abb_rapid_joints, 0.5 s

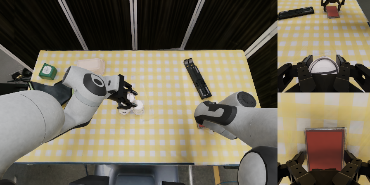R joints -7 20 -9 -144 11 163 11, 434 -388 14, -1 0 -100, -99 -14 1, 85. L joints 0 8 -13 -137 -67 134 84, 472 26 155, 1 -71 -71, -100 -4 2, 51. Camera 224 -20 867, 37 4 -93, 7 -100 -1
T_ROB_R: MoveAbsJ [-6.8,19.9,-8.9,-144.2,11.0,163.3,11.3], vmax, fine, tool0;
T_ROB_R: g_MoveTo 84.9;
T_ROB_L: MoveAbsJ [0.4,8.2,-12.5,-137.4,-67.0,134.0,84.1], vmax, fine, tool0;
T_ROB_L: g_MoveTo 50.7;

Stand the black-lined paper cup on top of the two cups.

T_ROB_R: MoveAbsJ [-6.8,19.4,-9.0,-144.5,10.9,163.2,11.4], vmax, fine, tool0;
T_ROB_R: g_MoveTo 85.0;
T_ROB_L: MoveAbsJ [-0.1,7.4,-12.4,-139.0,-69.4,135.0,86.6], vmax, fine, tool0;
T_ROB_L: g_MoveTo 50.6;
